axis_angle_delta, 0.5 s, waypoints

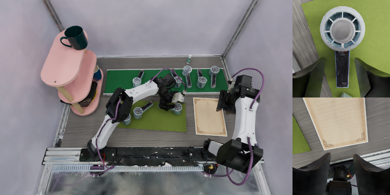R 197 -377 184, 32 -9 -94, -30 -96 0, 43. L 295 -112 46, -17 -53 -83, -95 30 1, 55. Camera -166 16 966, 49 2 -87, 0 -100 -2

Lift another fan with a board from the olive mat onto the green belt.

right position: 0.0 0.0 0.0; rotation: -0.82 -0.32 0.48 0.1; gripper: 4.3
left position: -0.3 0.0 -0.7; rotation: 0.40 0.78 0.48 0.5; gripper: 5.6
